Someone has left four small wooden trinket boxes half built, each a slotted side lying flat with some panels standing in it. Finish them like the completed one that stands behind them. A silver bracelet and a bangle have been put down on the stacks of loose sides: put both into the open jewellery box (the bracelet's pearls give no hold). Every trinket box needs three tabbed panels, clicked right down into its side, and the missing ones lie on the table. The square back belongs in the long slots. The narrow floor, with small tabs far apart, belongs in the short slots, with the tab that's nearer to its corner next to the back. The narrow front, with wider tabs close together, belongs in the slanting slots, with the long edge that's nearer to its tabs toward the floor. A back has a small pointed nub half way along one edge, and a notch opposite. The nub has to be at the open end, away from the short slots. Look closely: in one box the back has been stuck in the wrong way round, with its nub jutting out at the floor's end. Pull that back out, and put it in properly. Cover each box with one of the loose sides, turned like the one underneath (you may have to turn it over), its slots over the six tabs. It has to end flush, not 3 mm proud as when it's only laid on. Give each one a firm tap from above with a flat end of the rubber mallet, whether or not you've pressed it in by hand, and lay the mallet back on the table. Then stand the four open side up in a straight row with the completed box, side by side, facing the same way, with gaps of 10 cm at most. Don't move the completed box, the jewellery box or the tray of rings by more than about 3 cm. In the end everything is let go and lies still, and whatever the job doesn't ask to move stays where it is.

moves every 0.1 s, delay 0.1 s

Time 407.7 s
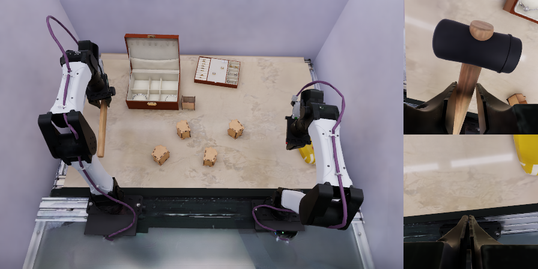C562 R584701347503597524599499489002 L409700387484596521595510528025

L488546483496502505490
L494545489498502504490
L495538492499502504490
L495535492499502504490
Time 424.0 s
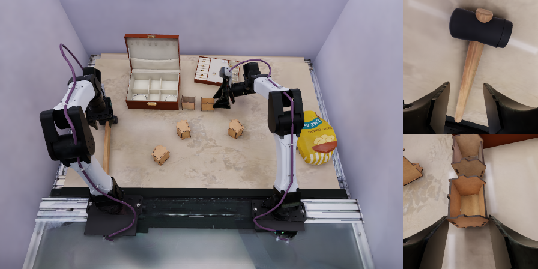C562 R518725414406533501507517598053 L404723378480597511595516528045

R500491503503498504490
R499493502503499503490
R498494502
R498495502
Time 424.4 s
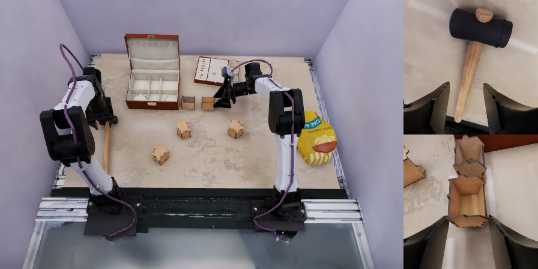C562 R518724414404530500505516599053 L404723378480597511595516528045

R499497501
R499498500
R500498500
hold
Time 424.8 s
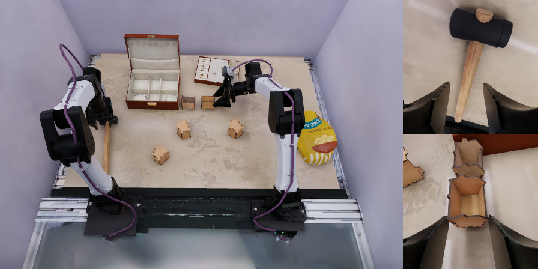C562 R518724415404529501505514599053 L404723378480597511595516528045

hold
hold
hold
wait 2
R500501501499501499490
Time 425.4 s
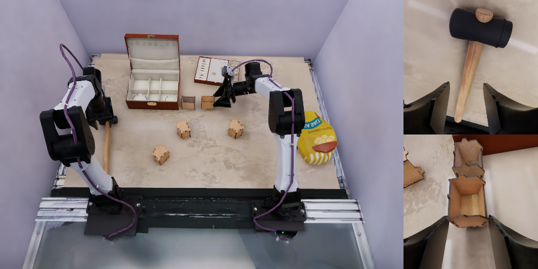C562 R518724415404529501505514599053 L404723378480597511595516528045

R500504503498502499490
R500507502498502499490
R500511502499502498490
R501513501
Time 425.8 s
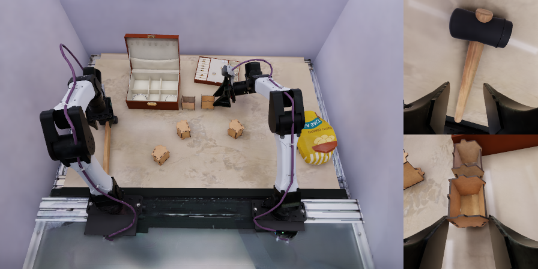C562 R518723415404528501506516599053 L404723378480597511595516528045

R501515500
R502515500498502498490
R502514500498501498490
R502514499498501498490
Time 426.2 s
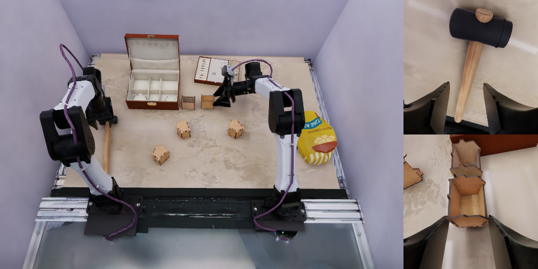C562 R518724416404528502506515599053 L404723378480597511595516528045

R501513499
R501513499
R501513499
R502513500
R501512499
R501511499
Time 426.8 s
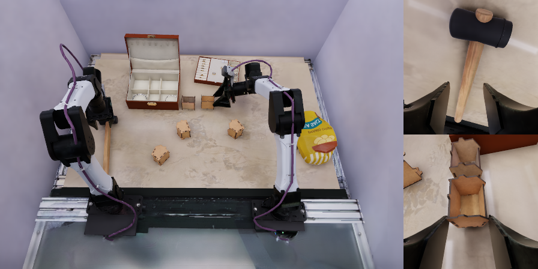C562 R518725415404529502507516598053 L404723378480597511595516528045

R500506499
R501503500
R501503500
R501503500
R500502500
R500502500
R501502500
R501502500
R501502500
R500502500
R500502500
R501502500
R501502500
R501502500
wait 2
R500502500500500499528 L509499499500498499528
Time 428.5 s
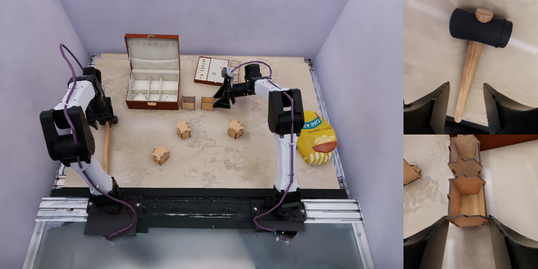C562 R518726415404529502507517598053 L404723378480597511595516528045

R500502500500500499528 L518497498500495498528
R500502500500500499526 L538493497500494498521
R499496498 L558489496501493497500
R501488497500499503500 L574484496501494497500
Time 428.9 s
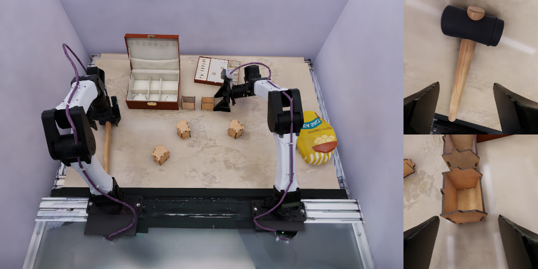C562 R519730416405533503509517598079 L409723378481598510594515530073

R503485496500498503500 L579478496503493497500
R507483495499498503500 L578473497505492498500
R509480495500498503500 L577469501507491498500
R514475498501499504500 L576469502507491498500
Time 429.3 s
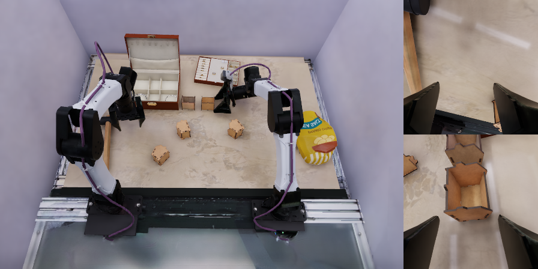C562 R519731413406534501508520598079 L435721377484598510595512529073

R517469500502499505500 L575471501506491498500
R518465503503499505500 L574476500504492499500
R517461505504499505500 L573481499502493500500
R513461507505498506500 L568483500502494501500
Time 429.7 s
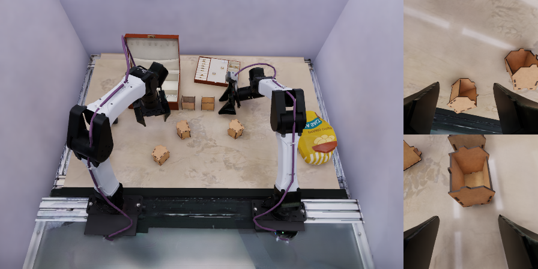C562 R525730412406535501509522597079 L460713379489598517595506531073

R508464506506498506500 L563483502503495501500
R504468506505498506500 L549489504504496500500
R502473505504499506500 L538497506505497500500
R500475505504499506500 L519506504504498501500
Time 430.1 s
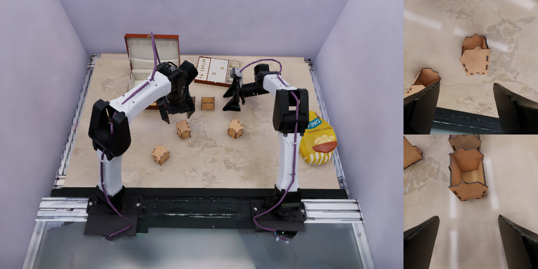C562 R529726414406535501509519598079 L482710380492598519595502531073

R499476506504500506500 L508510506504498501500
R499477505504500506500 L502508505503498501500
R498477505504500506500 L498508502502498502500
R498477505503500506500 L497505501501499503500
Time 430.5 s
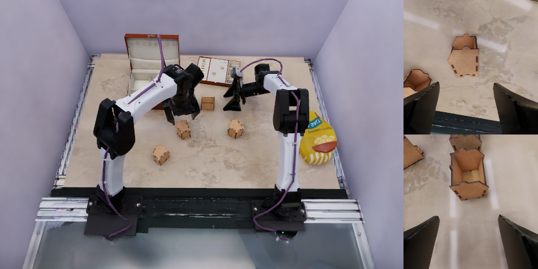C562 R529726414406535501508519598079 L485713380492598520595502531073

R499477504503500506500 L497503501502499502500
R499478504503500506500 L498502502502499502500
R499480504503500505500 L498502502502499502500
R499482504503500503500 L498500502502499502500
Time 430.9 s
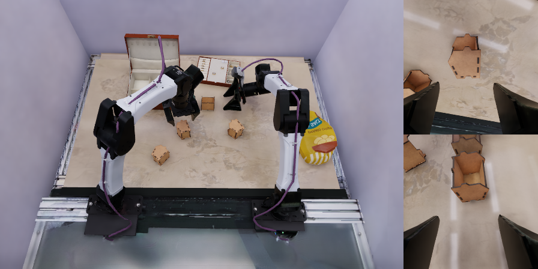C562 R529725414405532501508519598079 L485714380491598519595502532073

R498485504503500501500 L498500502502499502500
R498487504503500500500 L498500502
R499492502
R499498501
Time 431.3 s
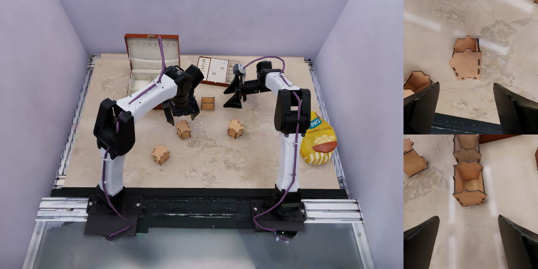C562 R529720415405530502508517598079 L485714380490597521595503532073

R499504499
R499505499
R500505499
R500505499
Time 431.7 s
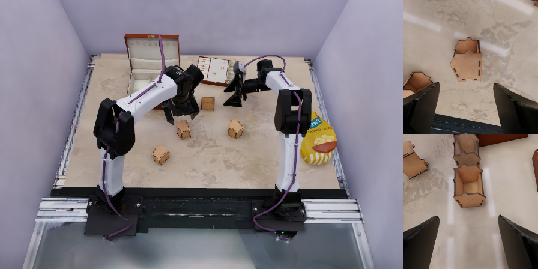C562 R529719415405530503508516598079 L484714381489597521594503533073

R500505499
R500505499
R501505500
R501505500
R501505500
R500505499
R500505500
R500504500
R501504500
R501504500
R501504500
R500504500
R500504499 L502505502501499499500
R500504499 L503511505502498498500
R501504500 L503516506502498498500
R500503500 L503517507503498498500
R500503499 L503517508502499499500
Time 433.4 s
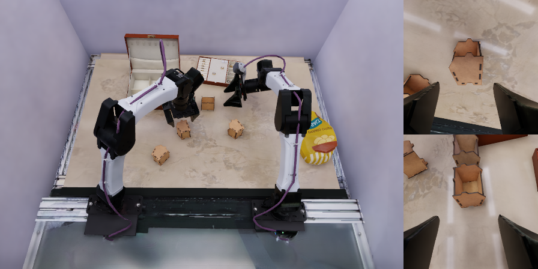C562 R529720415405530503508516598079 L484717380489597521594503533073

R500502499 L501517508
L500516508
L498517507
L497514505
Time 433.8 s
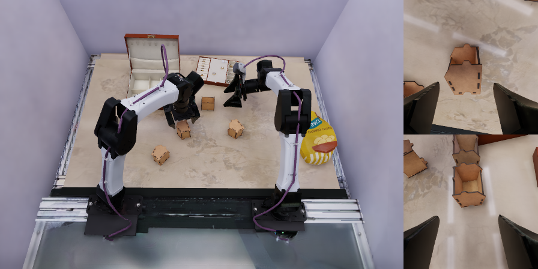C562 R529720415405530503508516598079 L485722381490597522594502533073

L496511505500499501500
L497507505
L497504505
L497503505
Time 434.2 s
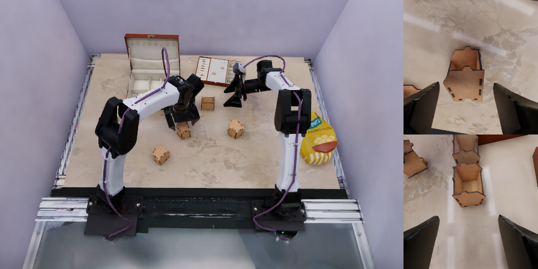C562 R529720415405530503508517598079 L485725381489597521594503533073

L497501505
L497501505
L497501505
L497501504
L498501504
L498500504
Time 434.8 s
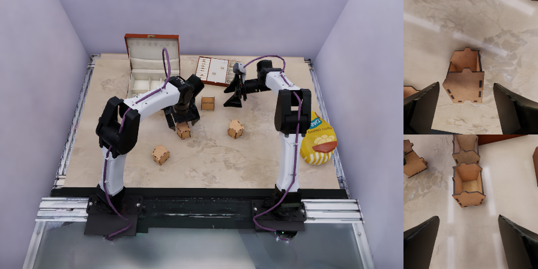C562 R529720415405530503508517598079 L485726381489597521594503533073

L498499503
L499498502
L500498502
L501498501
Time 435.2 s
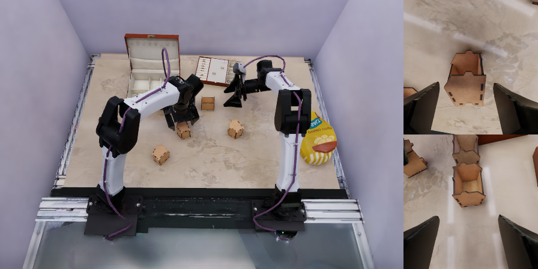C562 R529720415405530503508517598079 L484726382488597521594504534073

L501498501
L501498501
L501498501
L501498501
L501498501
L501498501
L501498501
L501498501
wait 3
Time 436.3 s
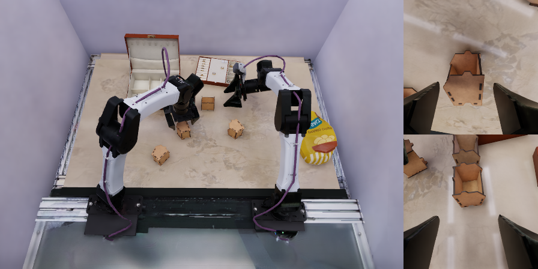C562 R529720415405530503508517598080 L484726382489597522594503534073

hold
L499500499500500500460
L500500499500500500460
L500500499500500500460
L499501499499500500460
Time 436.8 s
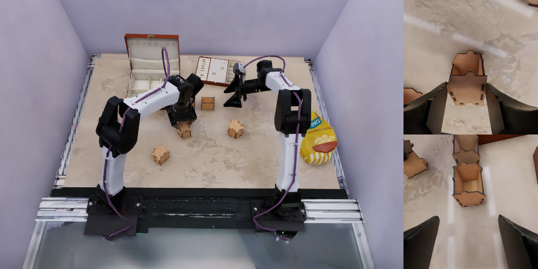C562 R529720415405530502508517598080 L484726382489597522594503534051

L499501499499500500460
L500501499499500500460
hold
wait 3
R501499493491501499460 L499493496498501500490
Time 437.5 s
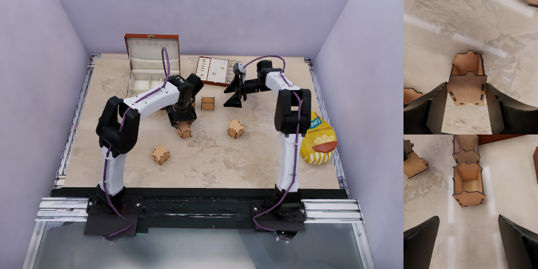C562 R529720415405530502508517598080 L484726382489597522594503534051

R503497485482503497460 L497485493496502501490
R504489473468507493460 L507473493498511496490
R506481464457510490482 L517465494499520491490
R507469457450512487487 L531462492503533485490
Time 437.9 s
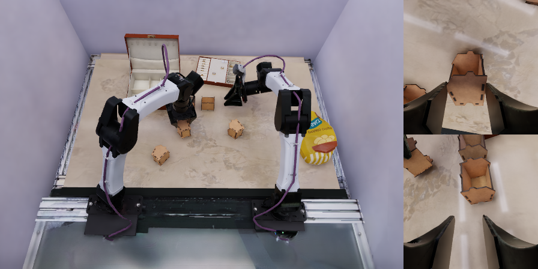C562 R530721411405533499511533594033 L485722382490597521595503530051

R508456454447513485500 L542457491507542479490
R508444455449514484500 L549450490513550476490
R507436456451514484500 L556446489518555473490
R506436456453514483500 L556449486521556474490
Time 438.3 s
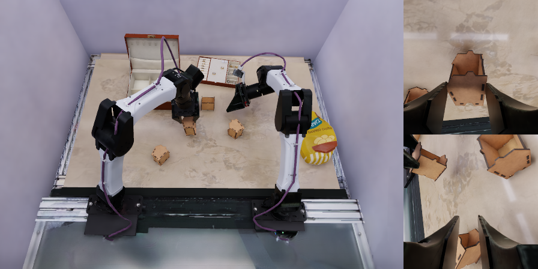C562 R532717398410542490526573563025 L492714382511596524599489497051

R506439456454514483500 L554454484523555476490
R504448463461512484500 L546462485522548480490
R501454468467511486500 L541465487521541482490
R492466479480508490500 L534470488518532485490
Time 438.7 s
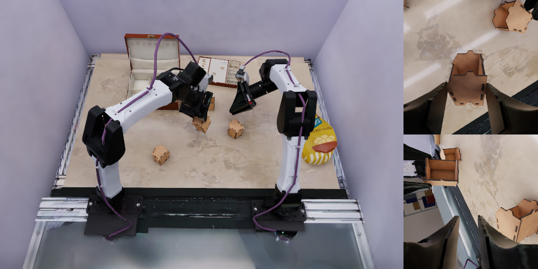C562 R534706387414547481543587523025 L505703379540587528584477450051

R483476486491506493500 L529473489515526487490
R480483489498503496500 L523477490512520489490
R481489491502501498500 L520479490510516490490
R488490495504500498500 L516482490508512491490
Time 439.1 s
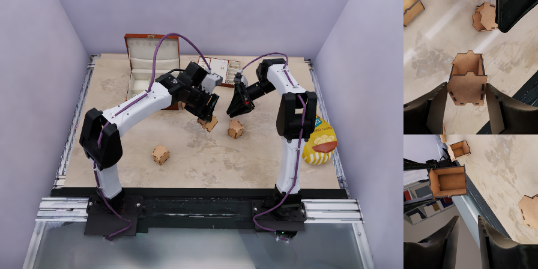C562 R530702382416549477549587507025 L510700379551581527570479431051

R493490496504500499500 L515482490506510491490
R496487498505500499500 L514483491505508491490
R497486498505500499500 L513483492504506492490
R497484499505500499500 L512484492504505492490
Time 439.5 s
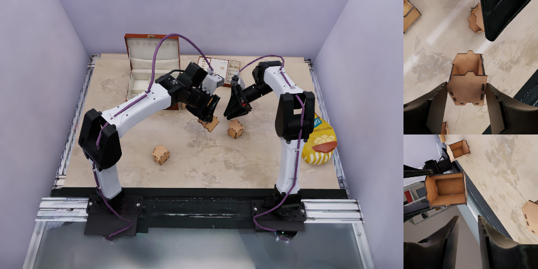C562 R528704381416549477549587506025 L511699378554580526566480427051

R498484498505500499500 L512485492503505493490
R498484498506500499500 L511486493503504493490
R498484498506500499500 L509489496502503495490
R499485499505500500500 L505496499501501497490
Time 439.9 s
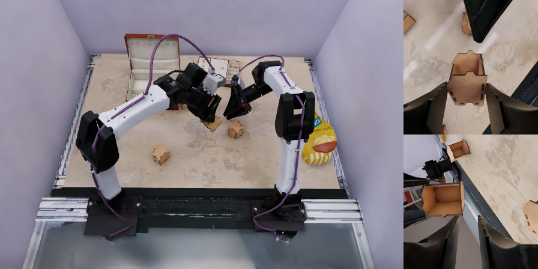C562 R528703381416550477550587507025 L514695376559576526562478424051

R499490500503500500500
L499504500
R500503501 L498503500
R500503501 L499502500
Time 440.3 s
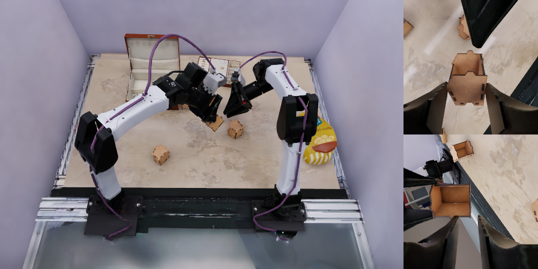C562 R527699380416551479550586510025 L515694376561575526560477424051

R500503501
R500503501 L499502500
R500503501
R500502501
R500502501
R500502501
R500502501
R500502501
R500502501
R500502501
R500502501
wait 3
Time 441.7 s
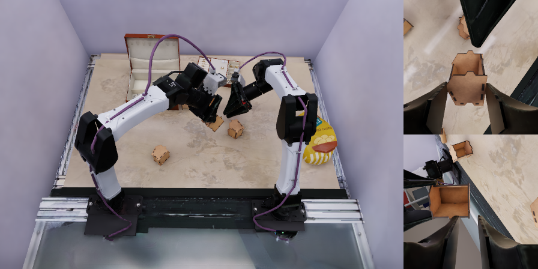C562 R527700380416551479550586510025 L515695376561575526561477424051

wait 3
R495502503501501500500
R490505505502503500500
R484507504502503500500
R481509500
R482507495
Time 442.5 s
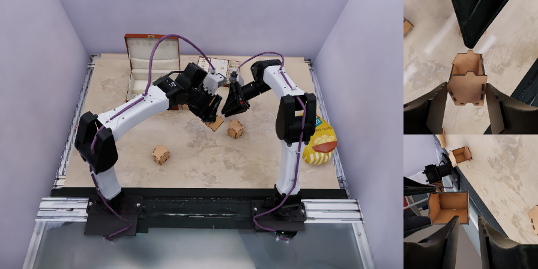C562 R525702382416551481550586510025 L514695376561575526561478424051

R484504493
R489500493501501500500
R492496492
R496491494
